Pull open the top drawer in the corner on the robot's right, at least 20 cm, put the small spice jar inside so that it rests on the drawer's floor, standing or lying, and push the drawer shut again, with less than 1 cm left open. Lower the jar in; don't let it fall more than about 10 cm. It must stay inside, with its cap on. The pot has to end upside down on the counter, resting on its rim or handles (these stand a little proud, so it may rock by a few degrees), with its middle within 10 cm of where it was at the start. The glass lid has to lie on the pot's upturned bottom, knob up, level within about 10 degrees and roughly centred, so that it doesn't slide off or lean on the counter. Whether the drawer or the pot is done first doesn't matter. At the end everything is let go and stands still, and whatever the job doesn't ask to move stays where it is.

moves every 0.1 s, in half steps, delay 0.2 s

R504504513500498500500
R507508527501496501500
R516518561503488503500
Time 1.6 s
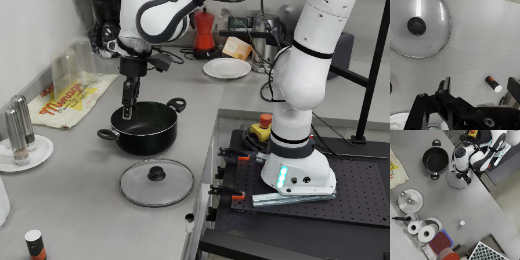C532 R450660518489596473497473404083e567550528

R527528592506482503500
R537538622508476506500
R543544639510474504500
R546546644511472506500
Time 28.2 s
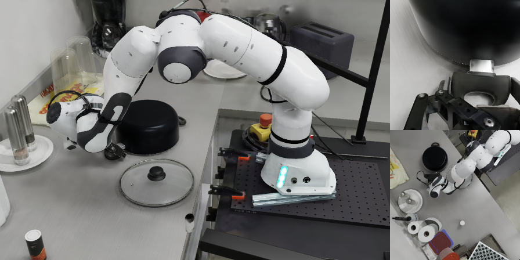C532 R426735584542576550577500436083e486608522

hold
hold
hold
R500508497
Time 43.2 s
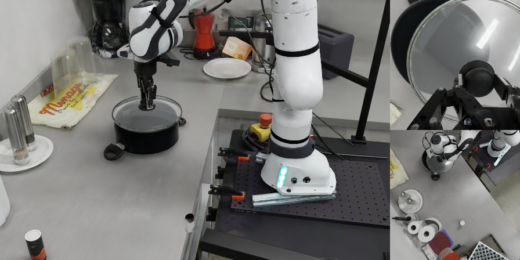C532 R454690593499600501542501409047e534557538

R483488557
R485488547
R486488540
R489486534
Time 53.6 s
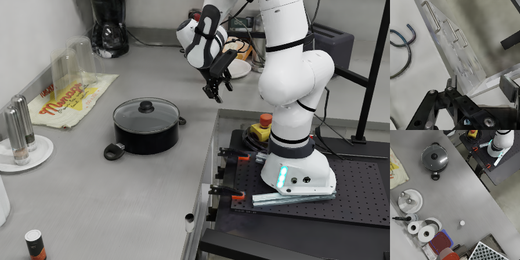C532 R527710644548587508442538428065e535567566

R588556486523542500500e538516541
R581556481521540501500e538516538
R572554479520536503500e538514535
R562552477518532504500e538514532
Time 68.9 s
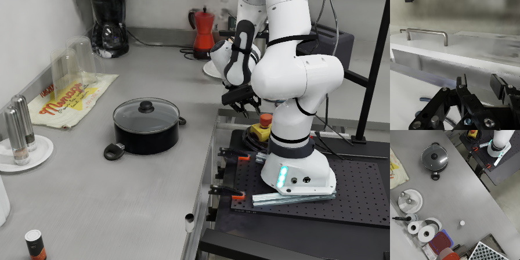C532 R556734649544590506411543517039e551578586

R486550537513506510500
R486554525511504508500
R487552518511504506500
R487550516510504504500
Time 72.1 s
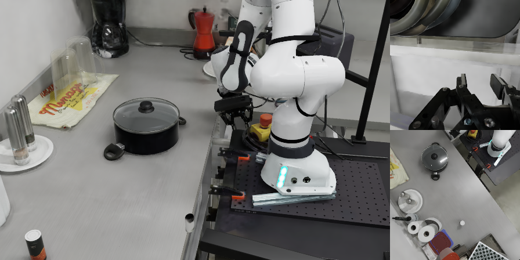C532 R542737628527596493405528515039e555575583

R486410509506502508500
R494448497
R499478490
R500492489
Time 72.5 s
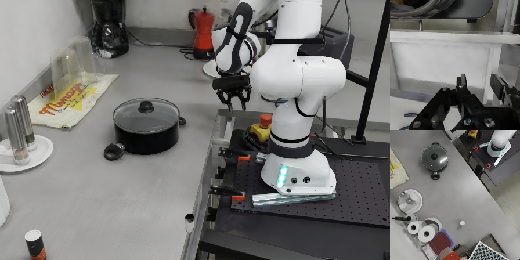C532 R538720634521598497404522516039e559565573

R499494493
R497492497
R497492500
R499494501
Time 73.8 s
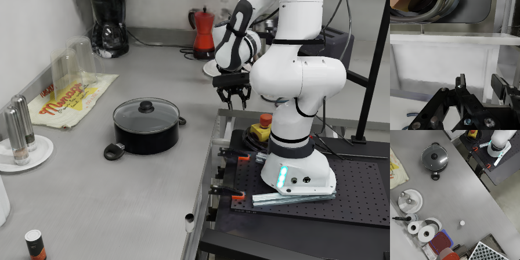C532 R537717632520598496403520516046e559563569

R440460449499486499516
R439454445497484497507
R440452444497484497500
R438452444497484497500
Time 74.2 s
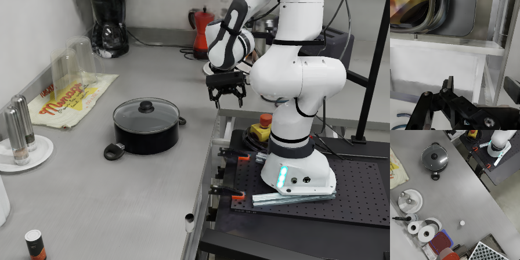C532 R528714626518598496402519510075e557560565

R453460456497486497500
R452460455499486499500
R448460453499486499500
R439458448499484499500
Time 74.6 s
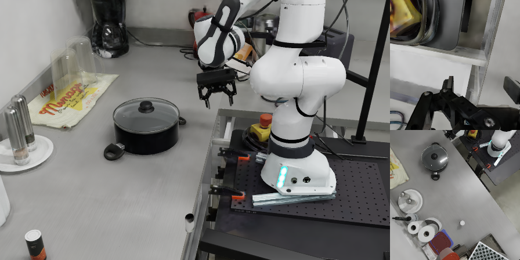C532 R519708619518598496402518502075e554557558

R449462458500488497500
R449462455500486497500
R446462452499486499500
R439460448499484499500
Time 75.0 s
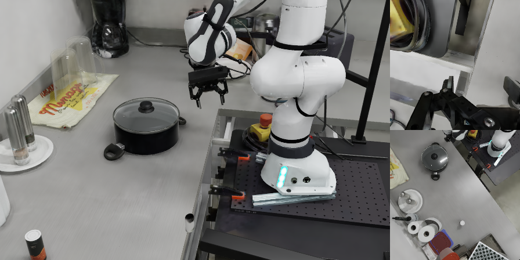C532 R510704612518598496402518495075e552555552

R449466458499488499500
R448466453499486499500
R446468449499486499500
R438468441497484500500
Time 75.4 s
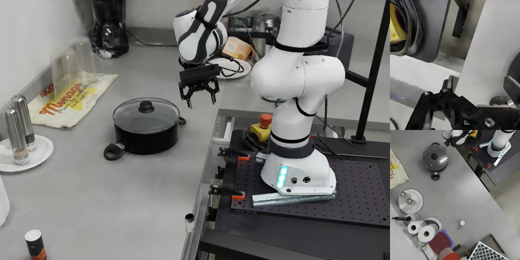C532 R502699604518598496402517488075e551553546

R448472451499486499500
R446474449499486499500
R443474446499486499500
R435474441497484500500
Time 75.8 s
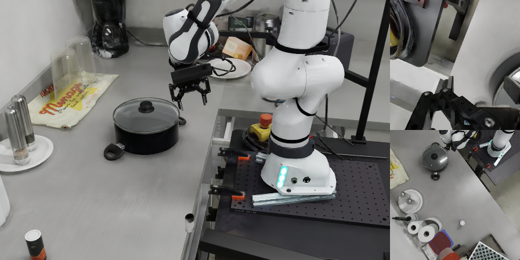C532 R494696596518598496403517481075e550552541

R443476452497486500500
R440476449497486500500
R436478448497486500500
R428478439497484500500
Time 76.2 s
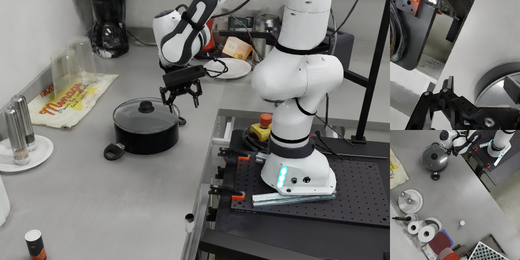C532 R487694587518598497405517473075e549552537

R438480449499488501500
R436484445497488500500
R436488442496488501500
R429488432496488501500
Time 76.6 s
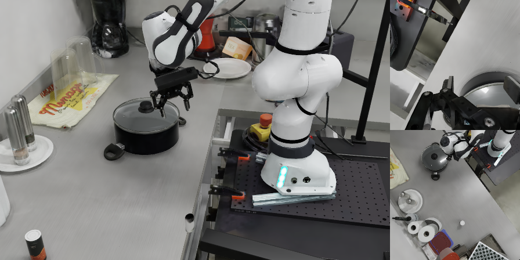C532 R479693578518598497408516465075e548552535

R436490442496490501500
R433496439496490501500
R431500434494490500500
R425502425494490500500
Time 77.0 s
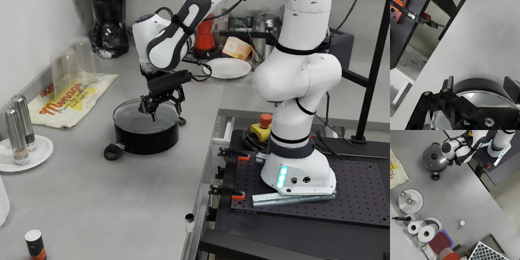C532 R473692569517598498411515457075e546552534

R435502438494494500500
R432504438496492499500
R432504438496490499500
R425506431497488500500
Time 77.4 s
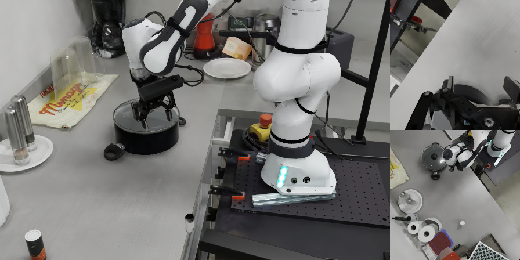C532 R466692559517599497414513451075e544553535

R435506444499490499500
R433506442499490499500
R431506439499490499500
R423508432497488500500
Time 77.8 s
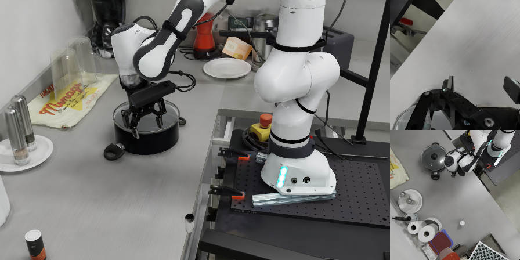C532 R459693549516599496417512445075e541554538

R433506445499492499500
R432508441499490499500
R431510439499490499500
R422510431497488500500
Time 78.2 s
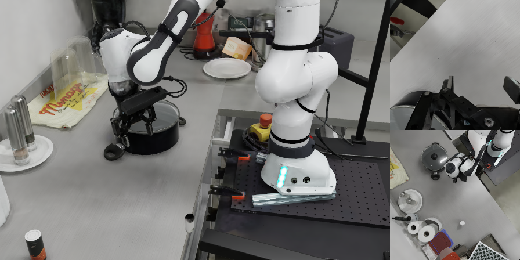C532 R452694539516599496421510439075e536556541

R433510442499492499500
R432510441499492499500
R429512441500490500500
R423514432500488500500
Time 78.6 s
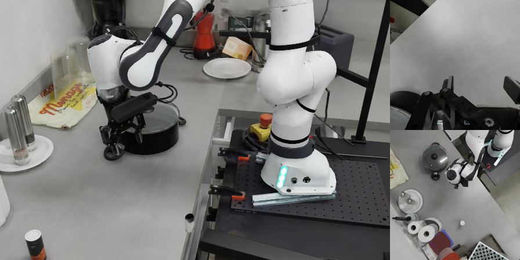C532 R445695529516599495426509433075e531559544

R433514445500492500500
R432516444500492500500
R429516444500492500500
R422518437500490500500
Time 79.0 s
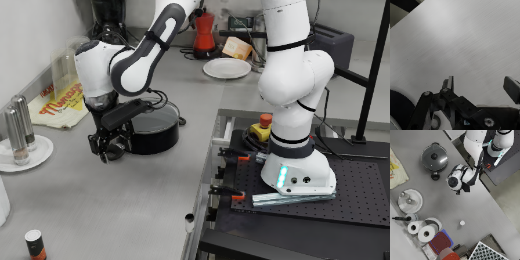C532 R438695518515599495431507428075e525563546

R432518449501492499500
R429520446501492499500
R428522445501492499500
R421524438503490500500
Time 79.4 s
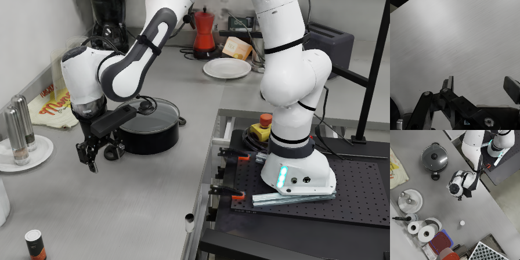C532 R432695508515599494437505423075e518567546

R431524451503494500500
R431526448503494500500
R429528446503492500500
R422528439503490500500
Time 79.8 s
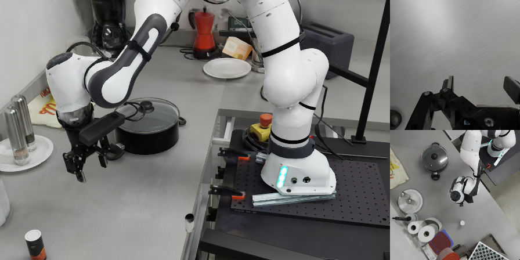C532 R425696499515599493442503419075e512572545

R432528452504492499500
R429530449504492499500
R428532448504490499500
R421532441503488500500
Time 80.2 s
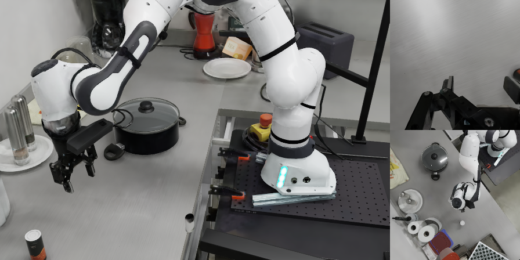C532 R418696488515599493448502415075e505578542

R431534453503490500500
R431536451503490500500
R428538451506490500500
R425538448506488500500
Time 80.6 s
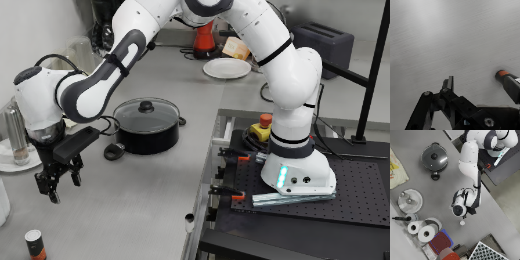C532 R411697478515599492453500412075e498585538

R432538455506490500500
R438538461506492500500
R442540470506494500500
R446538480506494500500
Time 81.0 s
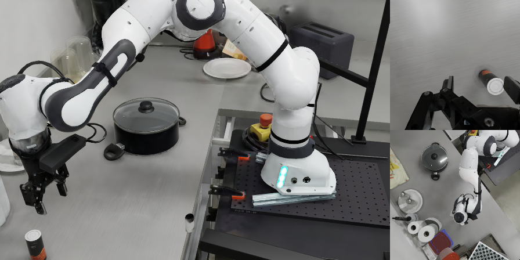C532 R404697468515599492459498409075e493592532

R452538486507496501500
R458538492508496500500
R463538497508498500500
R467536501508500500500
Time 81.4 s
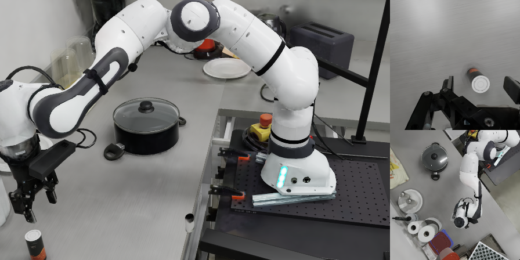C532 R399698462515598490463497407075e490598527

R469536503510500501500
R470538504510500501500
R470538504511500500500
R475538509511500500500
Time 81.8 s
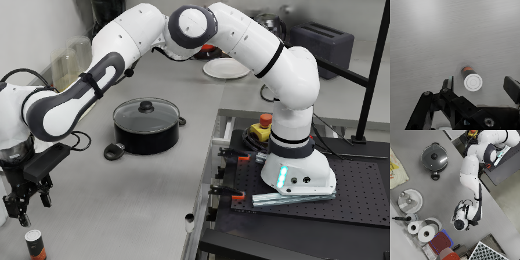C532 R397698459515598490465496406075e488602524

R477536511511500500500
R480536517511502500500
R483536520511502500500
R484536521511502500500
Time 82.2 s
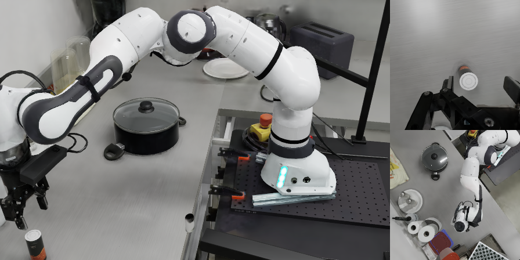C532 R396698457515598490466496406075e488604522

R484536521511502500500
R487532516508504500500
R489520509
R493508504
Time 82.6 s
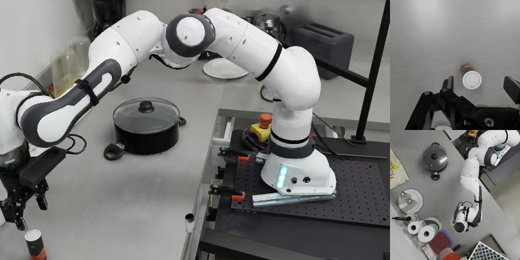C532 R395700459515599493467498406075e487605521

R496498501
R499494501
R501494501
R503496500
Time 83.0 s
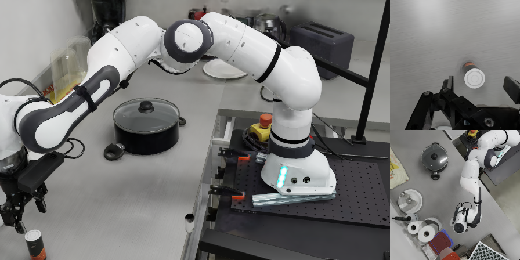C532 R393703460515599495466500406075e486609519

R506498500
R506498500
R506498500
R506498500
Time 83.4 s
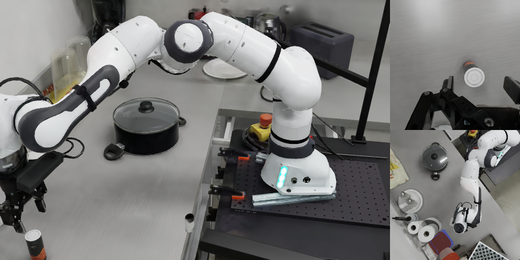C532 R393703460515599495465500406075e486609519

R506498500
R506498500
R506498500
R504498501
R504498501
R503496503
R501498501
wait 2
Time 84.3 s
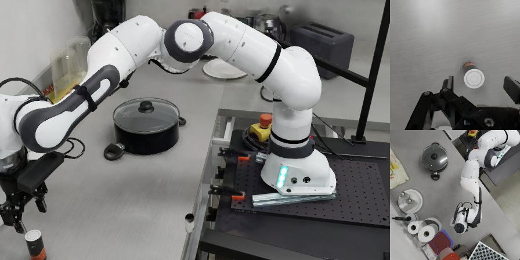C532 R394703460515599495465501406075e486608519

hold
hold
R496506499
R493512499
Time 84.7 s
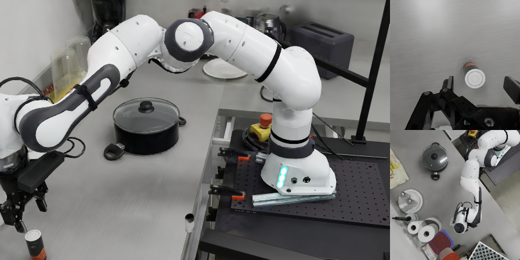C532 R394703460515599495465501406075e487608520

R486530497
R479550499
R476574499
R472590497
R469578492
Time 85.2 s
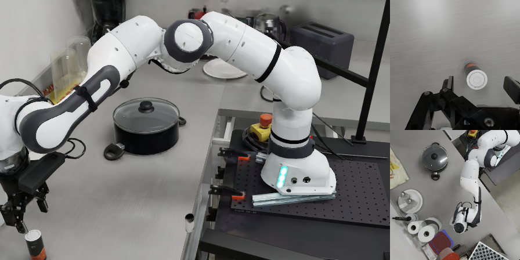C532 R394705461516599495465501406075e486609520

R470574487497496506500
R472564486497496506500
R472558489497496506500
R473552490497496506500
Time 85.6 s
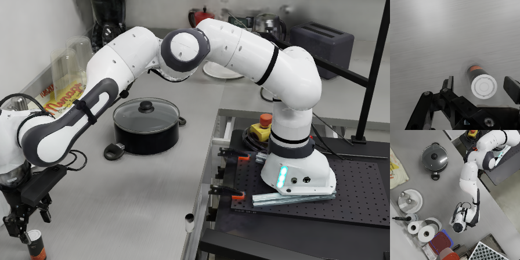C532 R394715462517598495464502407075e485615519

R473548490497496506500
R475544492500496506500
R475540492500496506500
R475538492500496506500
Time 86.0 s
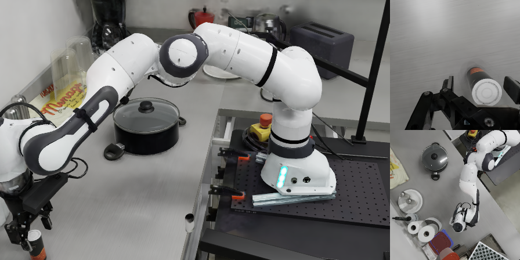C532 R394720461517598495464501407075e484618518

R475538492499496507500
R475536492497496506500
R476534493499496504500
R477530494499496504500
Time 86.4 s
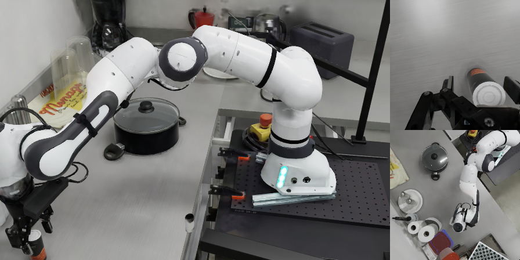C532 R394723461517598495464501407075e484620517

R476524493500496506500
R479520493500496506500
R479518493500496506500
R477518494500496506500
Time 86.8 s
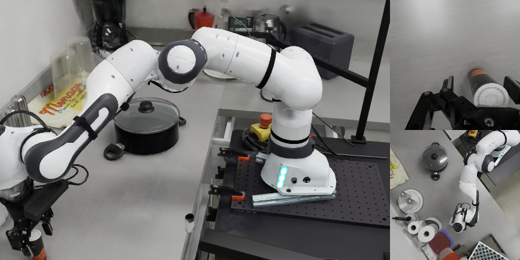C532 R393725461517598495464501407075e484621517

R477518494500496506500
R477516494
R482510496
R484502499
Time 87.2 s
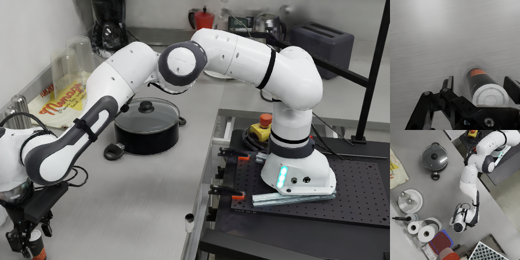C532 R393726461516599495465501406075e484622516

R490498501
R494494503
R500496503
R504498501
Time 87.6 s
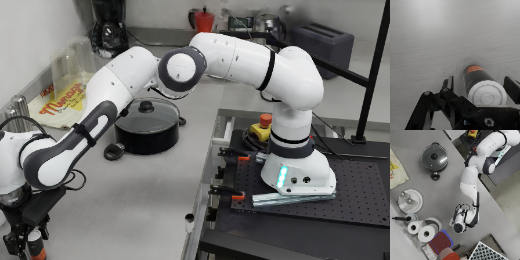C532 R390728460514599495466500406075e484625514

R506498500
R507500501
R507500501
R507500501
R507500501
R507500501
R507498501
R504498501
R504498501
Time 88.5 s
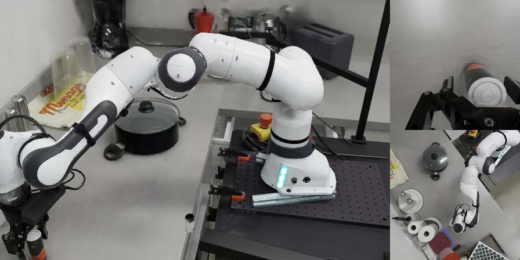C532 R390727460514599495466500406075e484625514

R503496503
R503496503
R503496503
R501496501
R501496501
R503494500
R501496499
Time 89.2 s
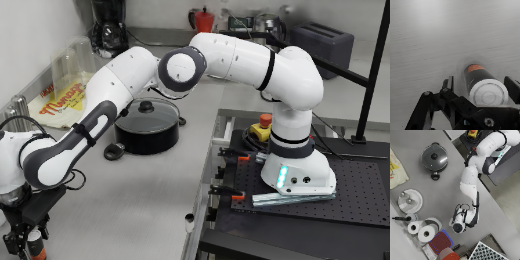C532 R390728460514599495466500406075e484625515

R501496499499500499460
R501498499499500499460
R503498500499502499460
R503500500499500499460
R501500499500500500460
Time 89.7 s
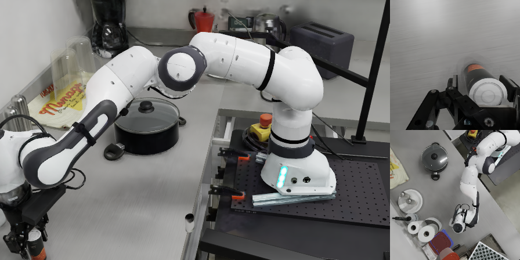C532 R390727460514599495466500406058e484625515

R501500499500500500460
R501500499500500500460
R501500499500500500460
R500500500500500500460
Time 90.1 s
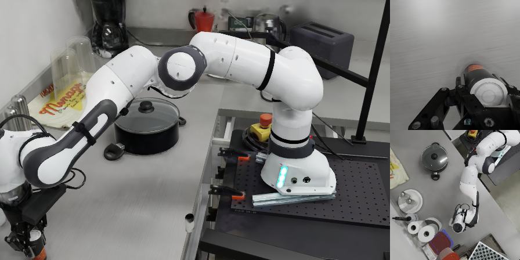C532 R391727460515599495466500406041e484625515

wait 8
R499484499
R499468499
R503428506
R509394511499502499490
R530380544499508499490
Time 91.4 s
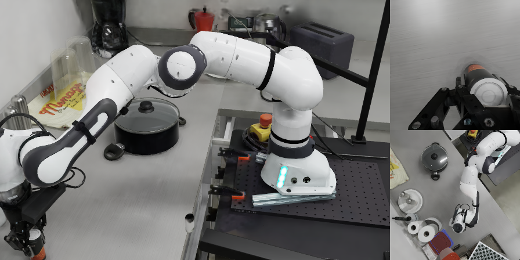C532 R390725460514599495466500406041e484623516

R548380576500514497490
R564412595500514497490
R570442600501514499490
R569466592500514500490
